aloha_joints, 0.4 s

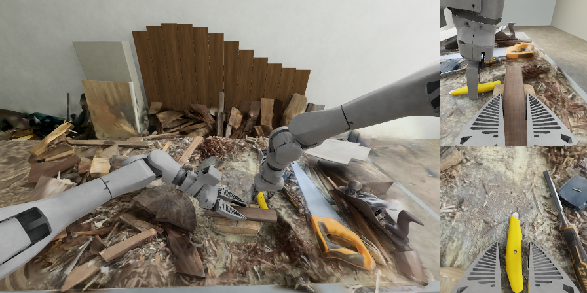R joints 35 -38 -135 -104 149 -15 -43, 390 -145 19, 28 2 -96, 8 -100 0, 59. L joints 37 46 52 -96 -24 12 -61, 286 -53 65, -11 -83 -55, -99 13 -1, 47. Base. Camera -114 23 605, 83 0 -55, 0 -100 0
[0.638, 0.808, 0.907, -1.670, -0.426, 0.204, -1.072, 0.39, 0.619, -0.660, -2.364, -1.822, 2.608, -0.269, -0.744, 0.49, 0.000, 0.000, 0.000]

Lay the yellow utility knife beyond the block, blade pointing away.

[0.628, 0.804, 0.916, -1.659, -0.419, 0.214, -1.083, 0.62, 0.619, -0.660, -2.364, -1.822, 2.608, -0.269, -0.744, 0.00, 0.000, 0.000, -0.001]
